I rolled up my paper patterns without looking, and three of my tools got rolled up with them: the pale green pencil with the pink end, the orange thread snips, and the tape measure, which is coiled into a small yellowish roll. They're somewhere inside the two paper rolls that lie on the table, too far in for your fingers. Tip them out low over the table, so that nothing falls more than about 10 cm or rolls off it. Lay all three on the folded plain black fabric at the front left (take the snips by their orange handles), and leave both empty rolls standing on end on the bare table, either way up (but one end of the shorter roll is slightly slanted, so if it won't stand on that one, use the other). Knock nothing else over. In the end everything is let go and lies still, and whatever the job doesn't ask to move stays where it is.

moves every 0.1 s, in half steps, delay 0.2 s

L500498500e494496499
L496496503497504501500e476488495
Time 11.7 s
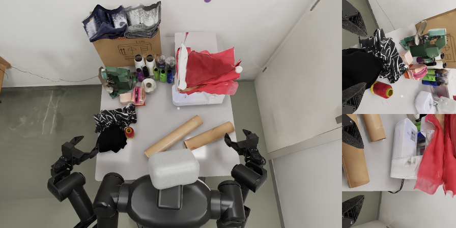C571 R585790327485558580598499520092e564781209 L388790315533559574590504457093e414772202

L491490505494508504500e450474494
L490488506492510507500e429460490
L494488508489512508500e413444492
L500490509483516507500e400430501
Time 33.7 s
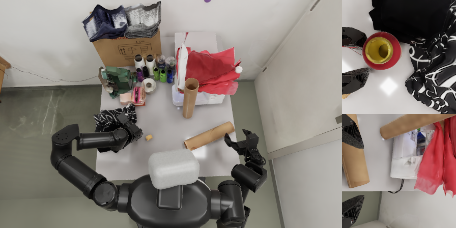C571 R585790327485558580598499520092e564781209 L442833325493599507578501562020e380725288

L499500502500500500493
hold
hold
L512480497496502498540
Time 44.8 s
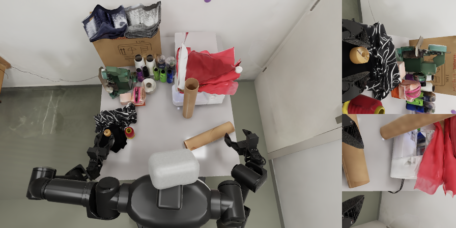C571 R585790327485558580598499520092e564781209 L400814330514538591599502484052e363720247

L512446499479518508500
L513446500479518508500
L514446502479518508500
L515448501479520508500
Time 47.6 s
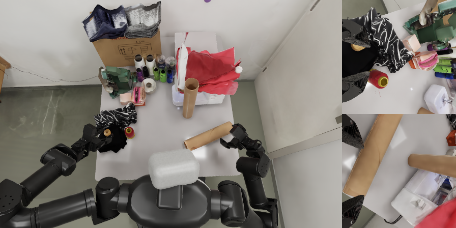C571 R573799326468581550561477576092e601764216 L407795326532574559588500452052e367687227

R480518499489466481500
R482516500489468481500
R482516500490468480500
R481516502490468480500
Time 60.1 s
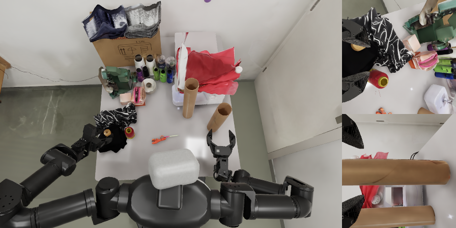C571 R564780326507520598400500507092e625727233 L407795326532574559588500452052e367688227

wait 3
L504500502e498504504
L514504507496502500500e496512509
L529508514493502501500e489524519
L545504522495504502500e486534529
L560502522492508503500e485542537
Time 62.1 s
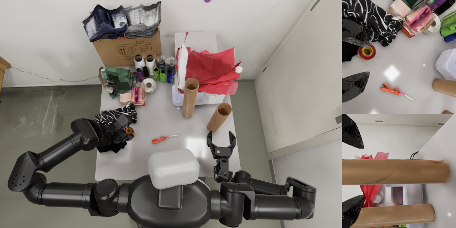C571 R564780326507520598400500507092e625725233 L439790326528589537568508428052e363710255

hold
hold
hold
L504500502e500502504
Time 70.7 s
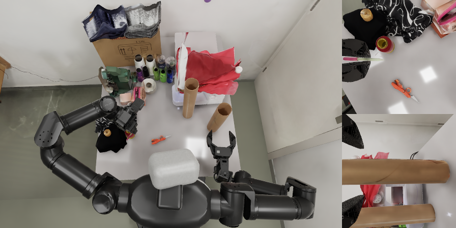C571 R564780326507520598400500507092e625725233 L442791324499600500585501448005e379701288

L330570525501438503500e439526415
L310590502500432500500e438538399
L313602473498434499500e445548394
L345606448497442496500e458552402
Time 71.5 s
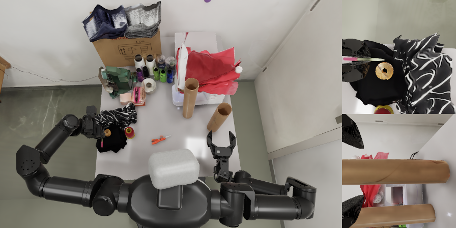C571 R564780326507520598400500507092e625725233 L388821319500600499599501514005e364713261

hold
hold
hold
hold
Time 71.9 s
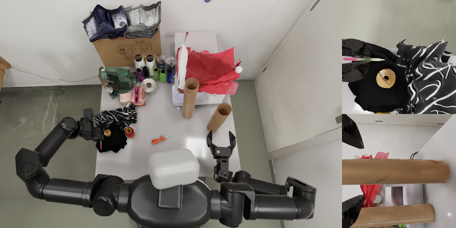C571 R564780326507520598400500507092e625725233 L388821319500600499599500515005e364714259

L497504501
L497506501
L498508499
L499510497
L499510497
L499510497
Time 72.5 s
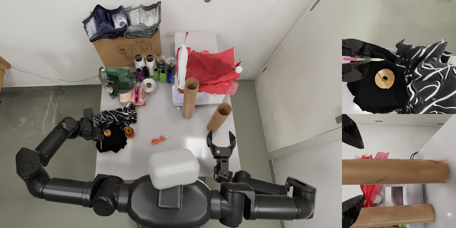C571 R564780326507520598400500507092e625725233 L388823319500600499599500515005e364714260

L498508499
L496506498
L496506498
L496508498
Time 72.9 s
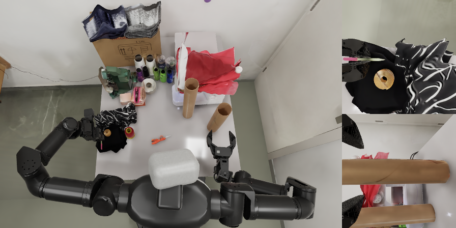C571 R564780326507520598400500507092e625725233 L388824319500600499599500515005e364713261

L500500500
L500500500
hold
hold
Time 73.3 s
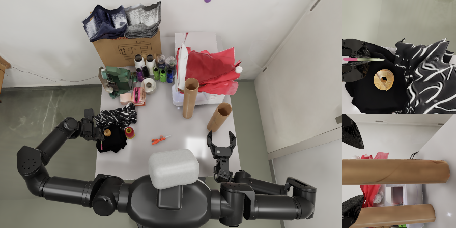C571 R564780326507520598400500507092e625725233 L388824319500600499599500515005e364713261

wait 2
L501500498500500500514
L501498498500500500513
L501498498500500500511
L501500498501500498505
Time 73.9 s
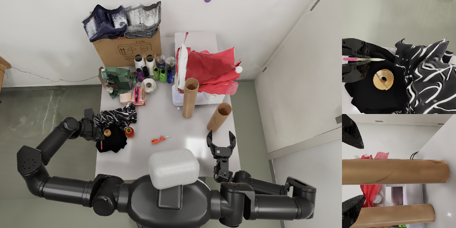C571 R564780326507520598400500507092e625725233 L388824320500600499599500516014e364714260

L508472497
L516442499
L537428507
L551428509
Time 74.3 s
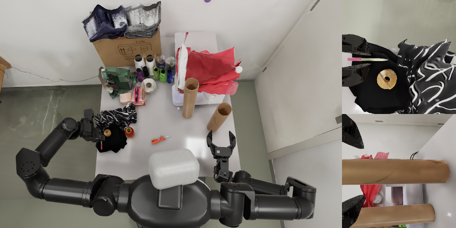C571 R564780326507520598400500507092e625725233 L389819318500600498599500515017e364715258

L570430502
L581430501
L587432499
L589432500
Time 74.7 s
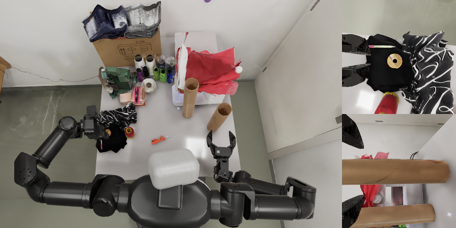C571 R564780326507520598400500507092e625725233 L404804317501600499599500516017e363715256

L553456501
L516482503
L498498504
L500498504
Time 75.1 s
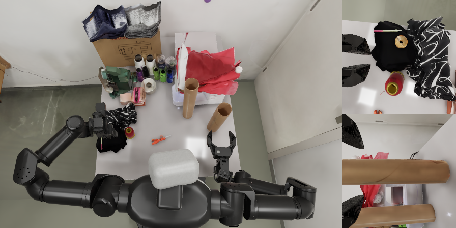C571 R564780326507520598400500507092e625725233 L413797317501600499599500515017e363714258

L500498504
L498498504
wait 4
L501500503499502502500e503492508
L502502510501506503500e504484520
L507504523504512506500e509472533
L509508531506516510500e515460547
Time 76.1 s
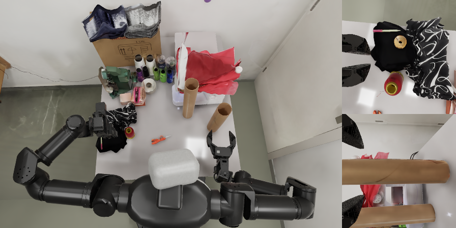C571 R564780326507520598400500507092e625725233 L413797319499600501599500513017e365711261

L519512540508522511500e523452562
L528516544507530512500e533446574
L539520548507536512500e545442586
L552524549508542511500e560442593
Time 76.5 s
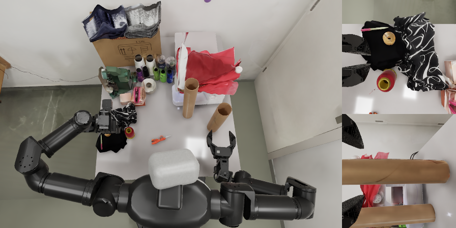C571 R564780326507520598400500507092e625725233 L417799327494600507600506499017e369703271

L563528544506548510500e572446595
L577536533504552511500e587452597
L592542522501556507500e601460595
L603548507497560505500e611470589
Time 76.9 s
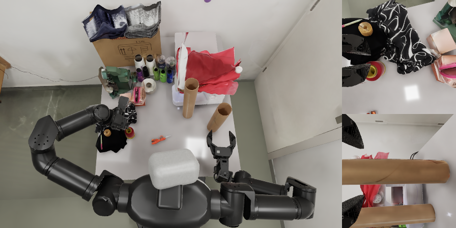C571 R564780326507520598400500507092e625725233 L432805337492598516592513463017e385692290

L605554490493560505500e617480580
L607556471489560504500e621490571
L604556459488560503500e619498557
L594554447486556502500e613504546
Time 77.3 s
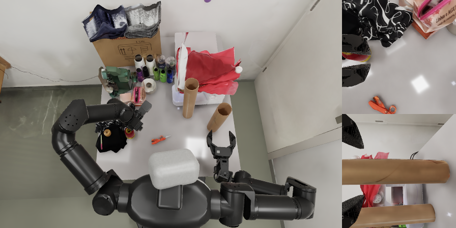C571 R564780326507520598400500507092e625725233 L451814336496599514572513431017e404688304

L584550440484550501500e605508535
L569544440486544502500e593510524
L553538445488536503500e576512517
L537528456488526501500e557510510
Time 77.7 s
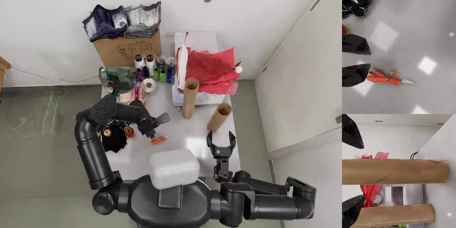C571 R564780326507520598400500507092e625725233 L468823326500600505542505410017e423689312

L522516473493516501500e535506506
L508508488497506501500e514504502
L501504494
L502502496
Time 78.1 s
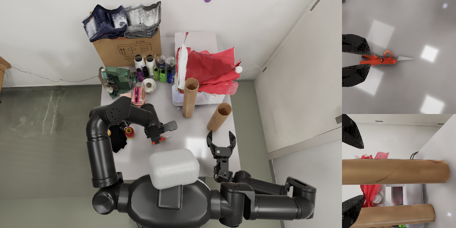C571 R564780326507520598400500507092e625725233 L473827320499600500531501405017e432690313

hold
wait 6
L500504500500500500533
L500506500500502500533
L500508500500502500525e480524504
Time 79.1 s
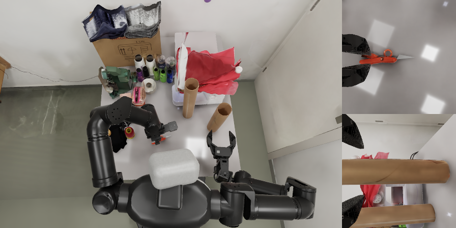C571 R564780326507520598400500507092e625725233 L473827319499600500531500405024e432691314

L500508500500500500510e475528506
L503508499
L502508501
L499508502502502501500
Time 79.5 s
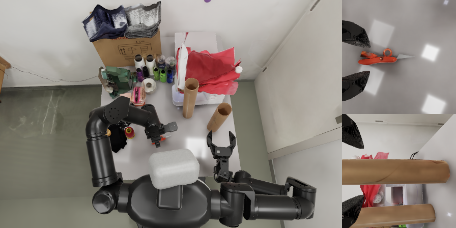C571 R564780326507520598400500507092e625725233 L474829319499600500530500405050e430695314

L499508502e483522503
L500508500e480526504
L503506499
L502506501
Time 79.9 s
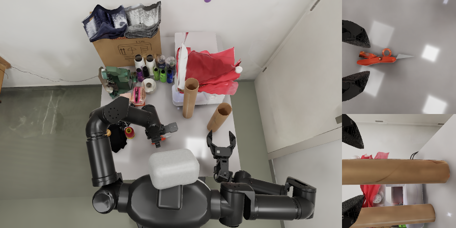C571 R564780326507520598400500507092e625725233 L473831319499600500529501404050e429697315

L498506504
L499508502500502500500
L499508502e487520500
L500508500e484524501
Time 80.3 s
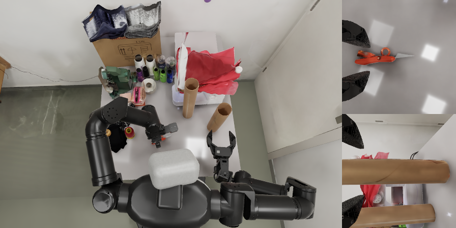C571 R564780326507520598400500507092e625725233 L474832319499600500529501404050e428700315

L503508499
L502508501
L499508502
L499508502500502500500
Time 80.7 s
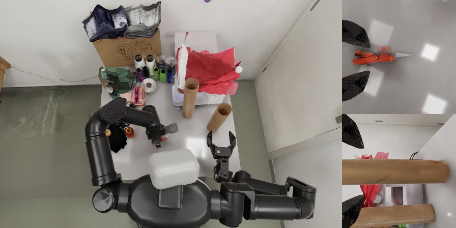C571 R564780326507520598400500507092e625725233 L474833319499600500529500404050e427703315

L499506502
L497504501e491512500
Le489510499
hold
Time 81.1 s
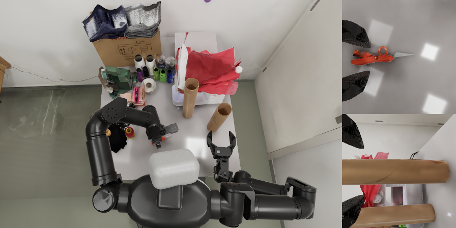C571 R564780326507520598400500507092e625725233 L474834319499600500527500404050e427704315

hold
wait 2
L499500502500500500494
L499500502500500500494
L500500500500500500488
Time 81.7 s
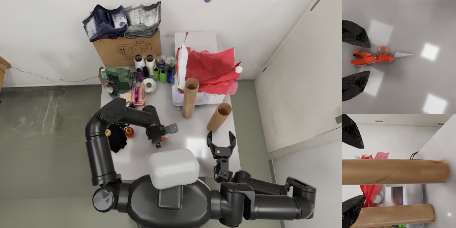C571 R564780326507520598400500507092e625725233 L474834319499600500528500404049e426705315

L500500500500500500488
L500500500500500500488
L500500500500500500488
L500500500500500500488
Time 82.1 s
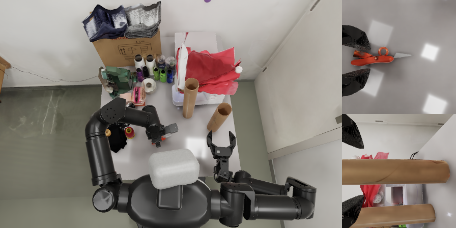C571 R564780326507520598400500507092e625725233 L474834319499600500528500404035e426705315

L500500500500500500488
L501500498500500500488
L500500500500500500488
L501500498500500500494
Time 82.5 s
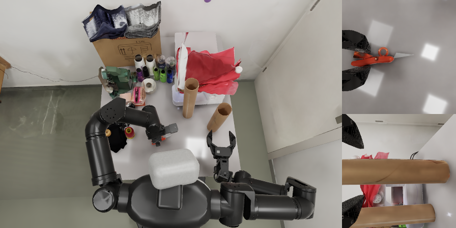C571 R564780326507520598400500507092e625725233 L474834319499600500528500404027e426705315

L501500498500500500494
L501500498500500500494
L501500498500500500504
hold
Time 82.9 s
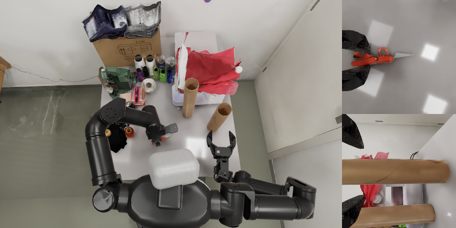C571 R564780326507520598400500507092e625725233 L474834319499600500528501404027e425703315

hold
L498466499500494500500
L496432500500486500500
L483416507503478499500
L468416507503474499500
L441424503503468499500
L427428505503464499500
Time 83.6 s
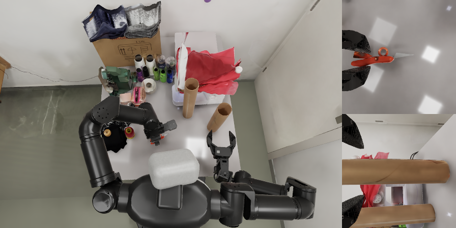C571 R564780326507520598400500507092e625725233 L471820318499600499541500409027e417696312

L411436500500462500500
L407438500500462500500
L403440498500462500500
L405440499502462501500
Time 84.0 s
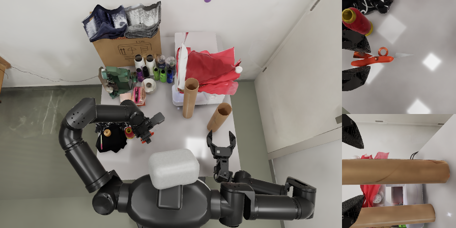C571 R564780326507520598400500507092e625725233 L455807318499600500563500423027e400688302

L407440500503462499500
L408440498501462498500
L408440498501460498500
L406442502503460499500
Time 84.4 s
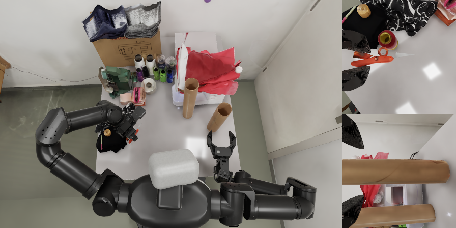C571 R564780326507520598400500507092e625725233 L436795317499600499581500442027e383686286

L443466504503476499500
L482488505501492498500
hold
hold
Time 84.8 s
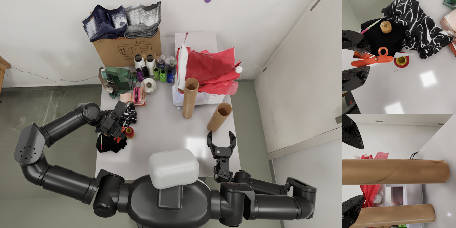C571 R564780326507520598400500507092e625725233 L424787317500600500590500456027e374687274

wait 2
L493520505500492500500e497510501
L479574512499476497500e488536501
L451636510497458496500e479568499
L427670490496450500500e474584490
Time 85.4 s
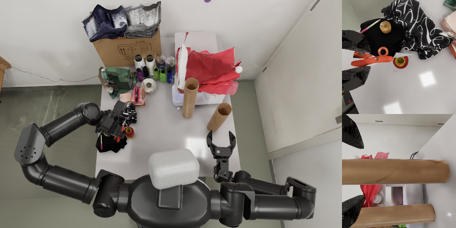C571 R564780326507520598400500507092e625725233 L423793319500600501593500463027e373691274

L419664470495454502500e476578482
L439614464495470502500e484552483
L471552477496488503500e493524492
L495512493
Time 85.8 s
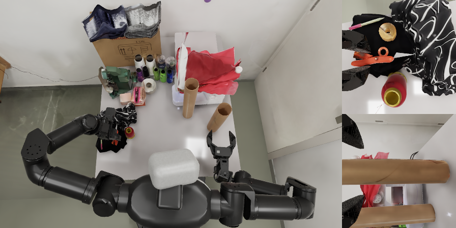C571 R564780326507520598400500507092e625725233 L409822317500600500600500491027e369702272

hold
hold
hold
L500504500
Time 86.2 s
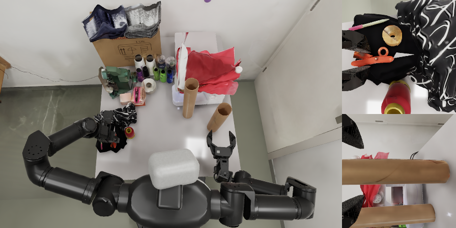C571 R564780326507520598400500507092e625725233 L408823316499600499600501492027e368704272

L500506500
L500508500
L501508503
L499508502
L499508502
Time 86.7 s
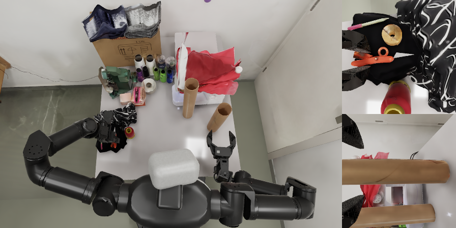C571 R564780326507520598400500507092e625725233 L409825316499600499600501492027e369704272

L499508502
L500500500
L500500500
hold
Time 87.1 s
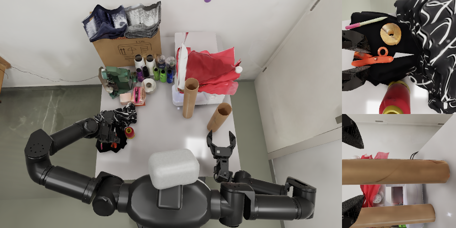C571 R564780326507520598400500507092e625725233 L409826316499600499600501492027e369704273

hold
hold
L500500500500500500514
L500498500500500500513
L500498500500500500511
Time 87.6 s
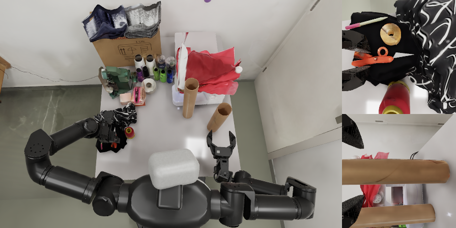C571 R564780326507520598400500507092e625725233 L409826316499600499600501492029e369704273

hold
L499472497
L498444495
L505424494
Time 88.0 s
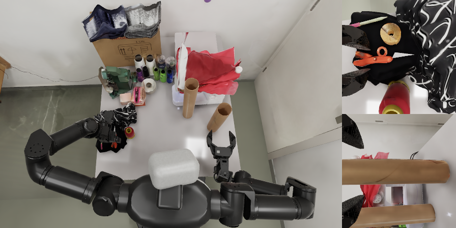C571 R564780326507520598400500507092e625725233 L408824316498600499600502492040e368705271

L504418491
L507412486
L508408484
L512444494504500495500
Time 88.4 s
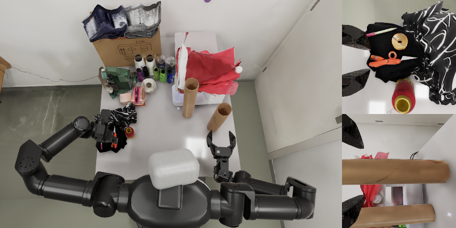C571 R564780326507520598400500507092e625725233 L407805311497600498600503492040e364712260

L513480506504500495500
L505496503
hold
hold
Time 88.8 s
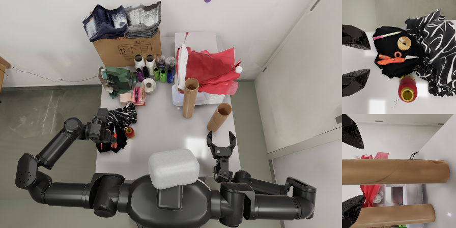C571 R564780326507520598400500507092e625725233 L408801311499600499600501492040e363719254

hold
hold
hold
hold
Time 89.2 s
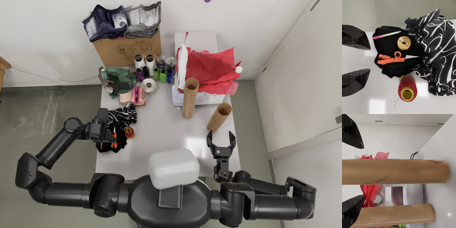C571 R564780326507520598400500507092e625725233 L408801311499600499600501492040e363719255

hold
hold
hold
hold
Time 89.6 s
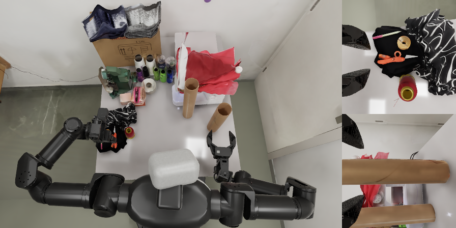C571 R564780326507520598400500507092e625725233 L408801311499600499600501492040e363719255

hold
hold
hold
hold
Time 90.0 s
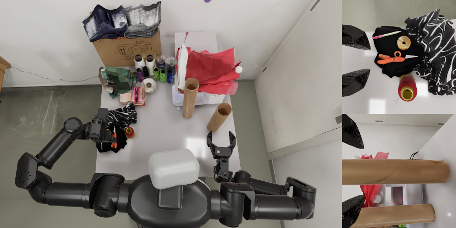C571 R564780326507520598400500507092e625725233 L408801311499600499600501492040e363719255

done
